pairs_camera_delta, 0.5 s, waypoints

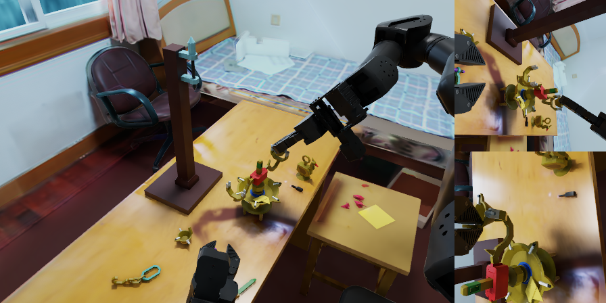R 144 -11 943, -48 35 80, -63 50 -60, 6. L -15 211 704, 8 -27 96, 97 26 -1, 25. Camera 760, 0 -79 -61

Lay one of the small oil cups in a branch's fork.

R: position x=+1 y=+5 z=+2 rotation rx=+0.0 ry=+0.1 rz=-0.5 grip=-6 | L: position x=+0 y=+0 z=+0 grip=+1
